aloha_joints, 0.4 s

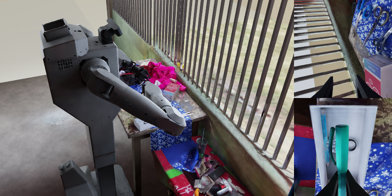R joints -62 -44 94 126 33 13 82, 332 -46 280, 0 1 -100, -14 99 1, 10. L joints 23 86 -58 -122 -36 -14 -10, 448 223 381, 51 -79 -34, -12 33 -94, 31. Camera -240 -1430 1437, 31 76 -56, 93 -38 0
[0.393, 1.505, -1.012, -2.121, -0.635, -0.243, -0.177, 0.34, -1.078, -0.768, 1.646, 2.201, 0.582, 0.229, 1.436, 0.11]

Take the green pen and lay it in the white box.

[0.393, 1.505, -1.012, -2.121, -0.635, -0.243, -0.177, 0.35, -1.045, -0.757, 1.633, 2.186, 0.594, 0.236, 1.445, 0.00]
